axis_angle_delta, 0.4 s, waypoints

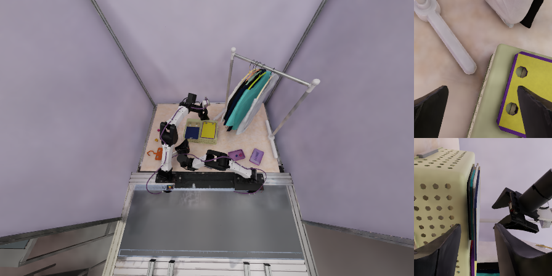R 267 181 99, 98 21 -3, 3 0 100, 40. L 494 9 153, 15 -85 -50, -98 -18 1, 79. Camera -164 -15 962, 47 3 -88, 1 -100 -3

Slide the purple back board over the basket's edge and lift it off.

right position: -1.3 -9.2 1.0; rotation: 0.97 0.07 -0.25 23.0; gripper: 5.0
left position: -0.3 0.3 -0.3; rotation: 0.07 0.76 -0.65 1.8; gripper: 8.0
